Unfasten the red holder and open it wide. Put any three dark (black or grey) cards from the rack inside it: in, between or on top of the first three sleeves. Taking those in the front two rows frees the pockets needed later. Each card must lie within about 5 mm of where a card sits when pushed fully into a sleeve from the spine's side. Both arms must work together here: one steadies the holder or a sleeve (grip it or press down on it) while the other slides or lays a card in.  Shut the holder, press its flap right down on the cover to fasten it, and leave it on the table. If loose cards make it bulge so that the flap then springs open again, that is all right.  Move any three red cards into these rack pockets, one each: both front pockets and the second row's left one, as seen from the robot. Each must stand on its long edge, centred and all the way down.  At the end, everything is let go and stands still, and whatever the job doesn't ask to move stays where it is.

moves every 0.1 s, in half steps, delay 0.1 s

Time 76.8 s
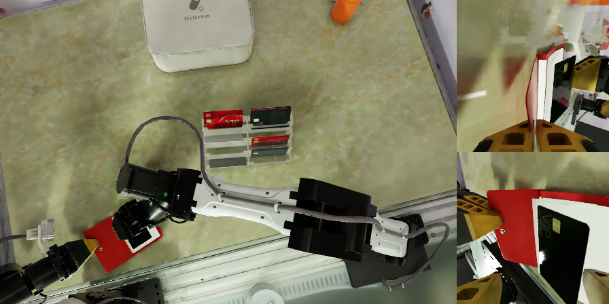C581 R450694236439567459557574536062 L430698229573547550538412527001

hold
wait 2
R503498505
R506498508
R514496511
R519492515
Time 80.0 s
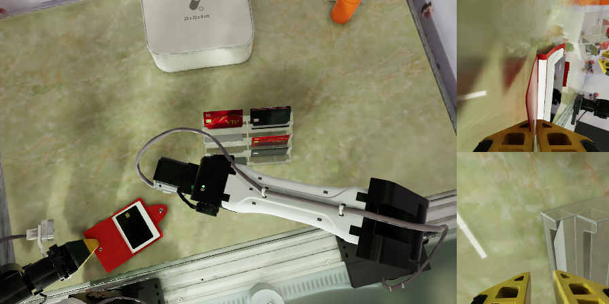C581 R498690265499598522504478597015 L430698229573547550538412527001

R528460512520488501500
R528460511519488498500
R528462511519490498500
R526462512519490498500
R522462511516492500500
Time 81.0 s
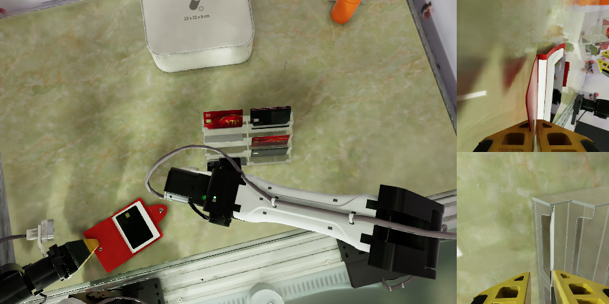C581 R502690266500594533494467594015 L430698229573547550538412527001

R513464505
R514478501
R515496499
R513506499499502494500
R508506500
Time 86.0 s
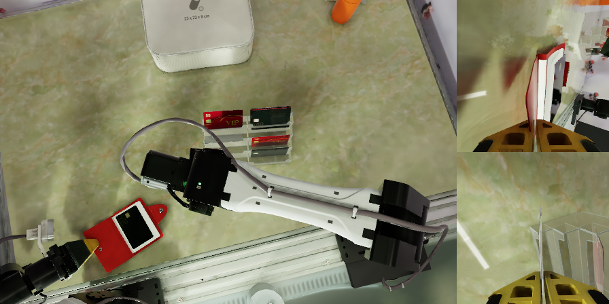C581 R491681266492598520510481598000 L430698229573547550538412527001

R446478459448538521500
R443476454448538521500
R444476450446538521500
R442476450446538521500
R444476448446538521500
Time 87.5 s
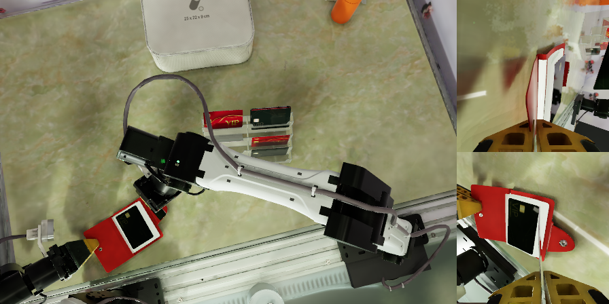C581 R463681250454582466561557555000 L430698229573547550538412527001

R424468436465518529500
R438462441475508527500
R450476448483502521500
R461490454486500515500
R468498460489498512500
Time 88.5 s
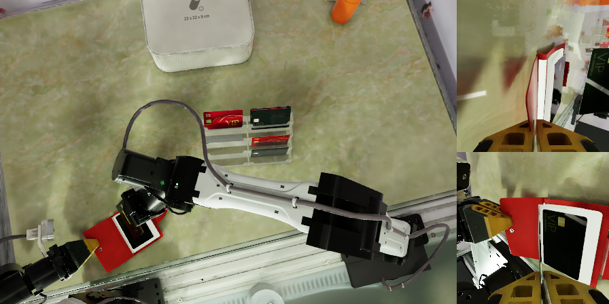C581 R452685242440571462560570538000 L430698229573547550538412527001

R485498468492496506500
R485500466492496506500
R485500466492496506500
R486500470494496507500
R488496473494496507500
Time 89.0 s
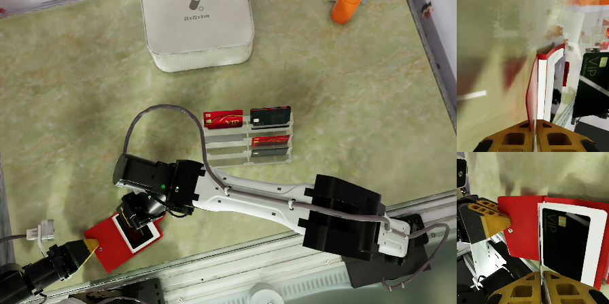C581 R452687240440570462559571538001 L430698229573547550538412527001

R487492477494496507500
R487490477494496507500
R487490477494496507500
R489490477495496505500
R490492479495496505500
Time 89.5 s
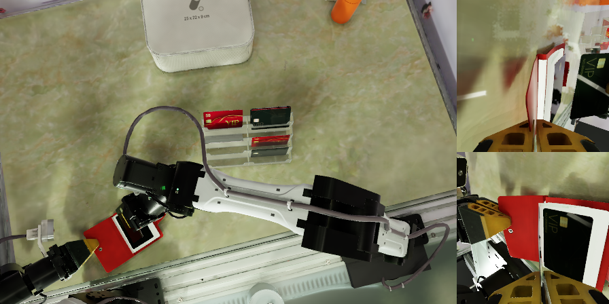C581 R451687239439570462558572538001 L430698229573547550538412527001

R493494484495496503500
R496494491495498503500
R499494496
R498494498
R500496498
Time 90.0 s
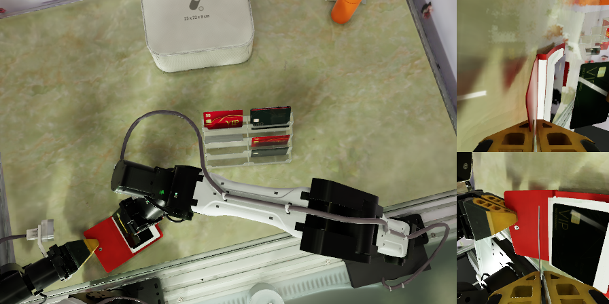C581 R450687237439568460557573537001 L430698229573547550538412527001

hold
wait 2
R500502500
R498508498
R499512496
R499516494
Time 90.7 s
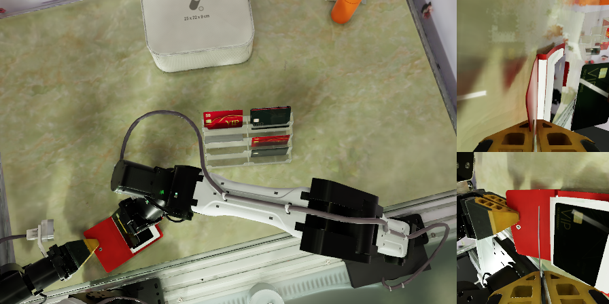C581 R450687237438567459556574537001 L430698229573547550538412527001

R499522494
R497522493
R497524495
R498524498
R500524500
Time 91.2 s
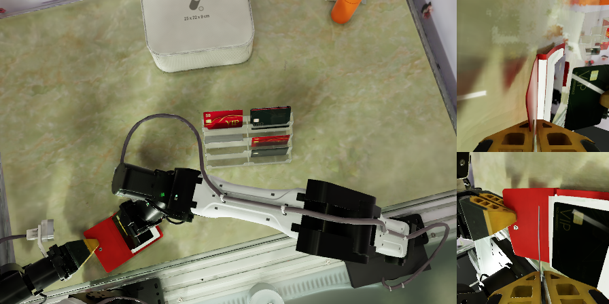C581 R449689236438567459556574537001 L430698229573547550538412527001

R500524500
R500524500
R500524500
R500520500
R500514500
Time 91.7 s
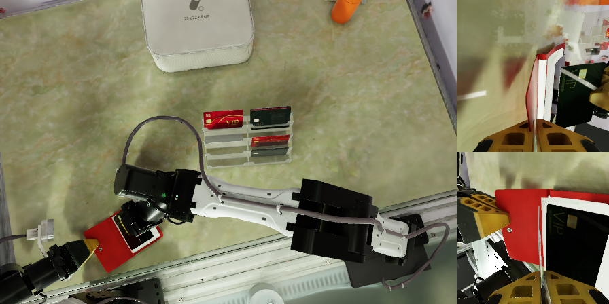C581 R449692236438567459556574537001 L430698229573547550538412527001

R500510500
R502510500
R502510500
R502510500
R502508500500500498540
R500508500500500498540
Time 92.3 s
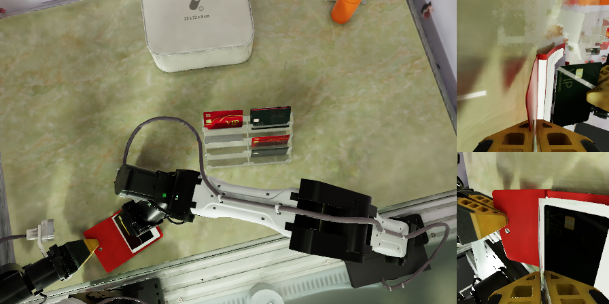C581 R449692236438567459556574537008 L430698229573547550538412527001

R500506500500500498540
R500502500500500498526
R500498502502500500518
R500496502502500500505
hold
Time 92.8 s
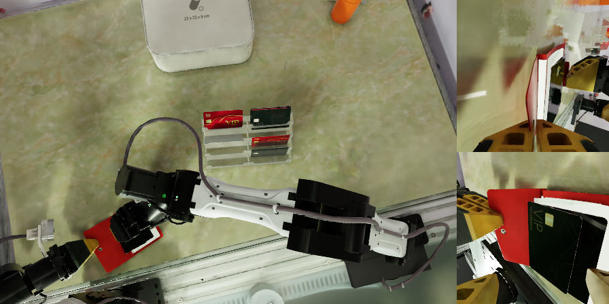C581 R450694235439567459557574537064 L430698229573547550538412527001

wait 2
R503498505
R508496508
R514496511
R521494515
R526476522509496498500
R532460524516490493500
R550442532525480487460
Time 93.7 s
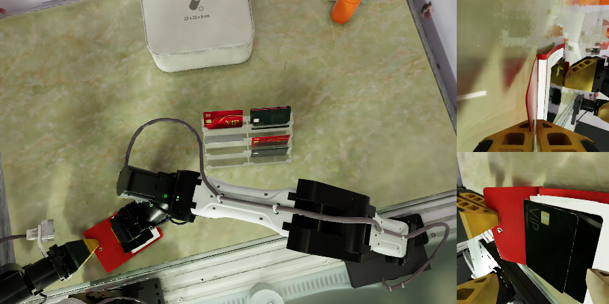C581 R451694235440568458556573538064 L430698229573547550538412527001

R562424543535476483460
R575418558540474487472
R585418567543472489493
R577432558537476492500
R579444559537476492500
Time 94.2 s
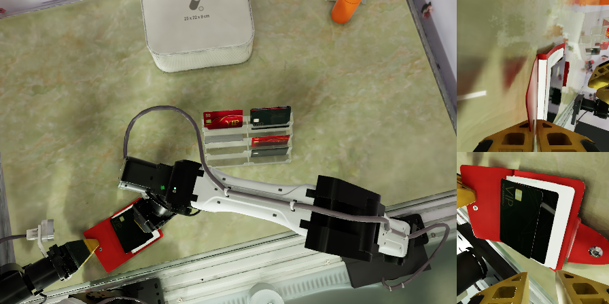C581 R461690240455581463558558557018 L430698229573547550538412527001

R583450558537474492500
R576450552532478493500
R584450556535478491500
R593458558536476488500
R589468551532478487500
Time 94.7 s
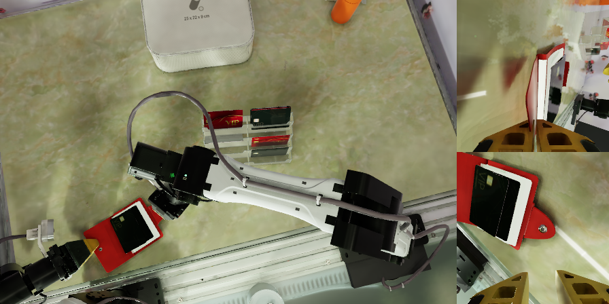C581 R472686248464589473551544574018 L430698229573547550538412527001

R596470555532478485500
R600468556535476483500
R591468549532478487500
R593466552534476485500
R599468553537474484500
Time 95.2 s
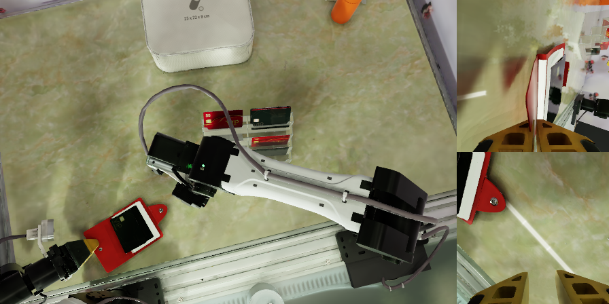C581 R485685256474595484543526586018 L430698229573547550538412527001

R586470546532478487500
R594472548535476483500
R597474551539474482500
R583476541530480484500
R586476544534478485500
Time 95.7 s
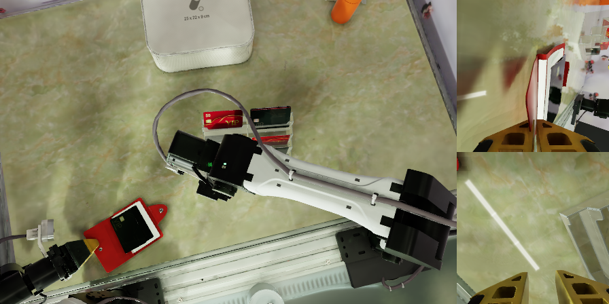C581 R498685262484599498531507595018 L430698229573547550538412527001

R588478547537476484500
R602482550543472481500
R592480554545470482500
R567476548538476488500
R555476547535480491500
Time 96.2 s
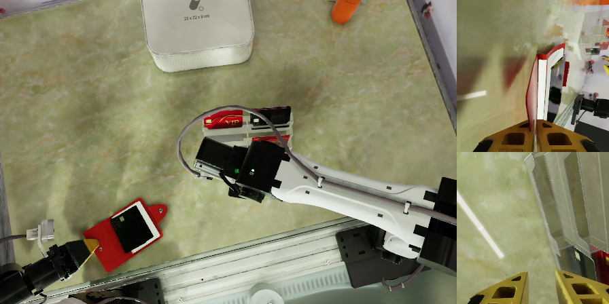C581 R513686266495599514515487598018 L430698229573547550538412527001

R551478544532482493500
R556480541532484493500
R549476538528486492500
R539476536526488496500
R534476532523490497500
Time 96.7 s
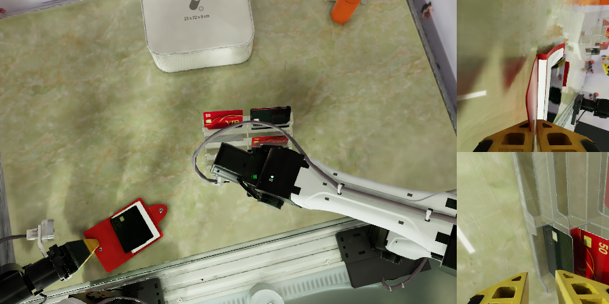C581 R521687270498596527502473596018 L430698229573547550538412527001

R537478529521492497500
R535476528521494497500
R533476528519494496500
R533478528519494496500
R529478525517496498500
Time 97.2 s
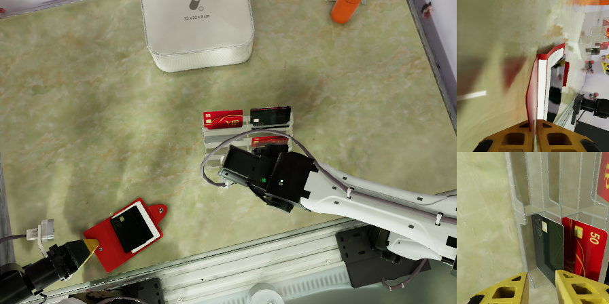C581 R524687272499594534495466594018 L430698229573547550538412527001

R526476522515498499500
R520476521512500501500
R518476519510502502500
R519478517508502500500
R519478517508502500500
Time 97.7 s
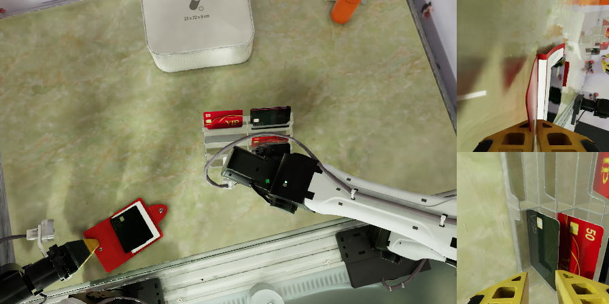C581 R525687274499593537493463593018 L430698229573547550538412527001

R516480512508502500500
R513490507
R510498502
R506502499
R504502499
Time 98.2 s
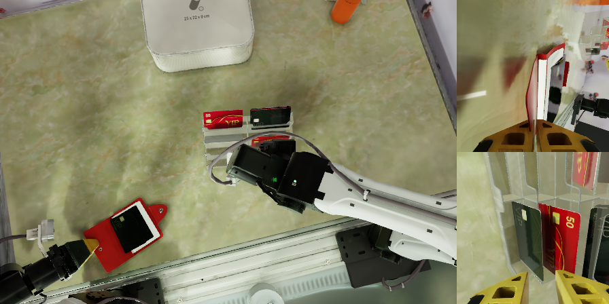C581 R527684276498591541494459591018 L430698229573547550538412527001

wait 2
R501516506
R499528514
R496538520
R489542522
R484544517
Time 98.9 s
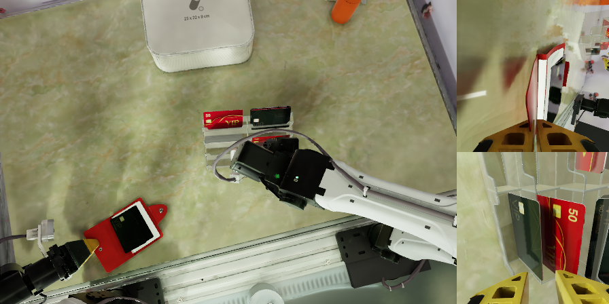C581 R529686277500591541494459591018 L430698229573547550538412527001

R483544511
R483540504
R483536502
R486530499
R487524495
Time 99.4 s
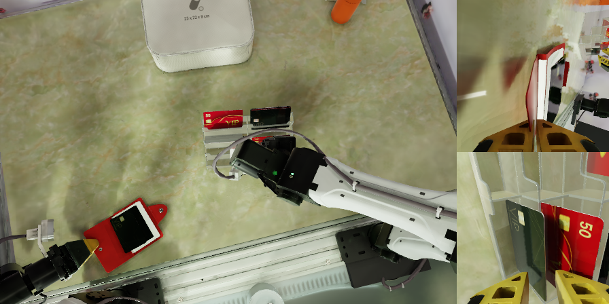C581 R529691279499591541494459591018 L430698229573547550538412527001

R488520489494498501500
R489520483490498500500
R491522477484498500500
R491522469476498499500
R490522463469498499500
R490522461466498498500
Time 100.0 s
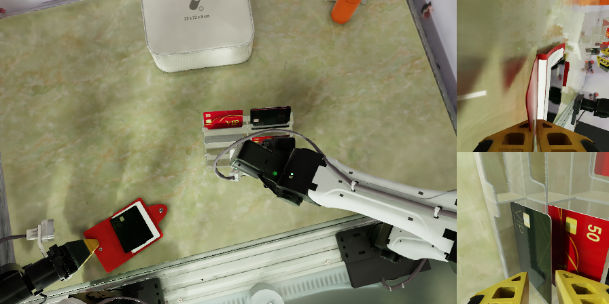C581 R529692278499592539493461592018 L430698229573547550538412527001

R486516470471498500500
R484512480479500501500
R483508484485500503500
R484508488487500501500
R484508490489500502500
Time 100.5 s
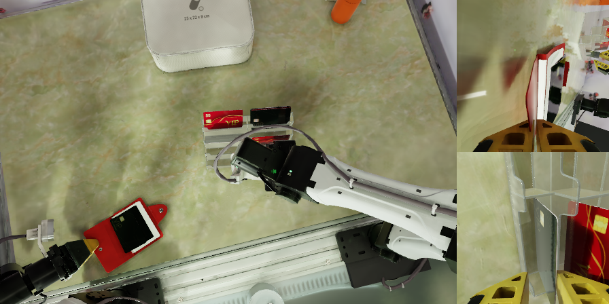C581 R529693275499595530493470595018 L430698229573547550538412527001

R484508490489500502500
R486506497491500502481
R491500504496500501481
R499498506498500502495
R503502503
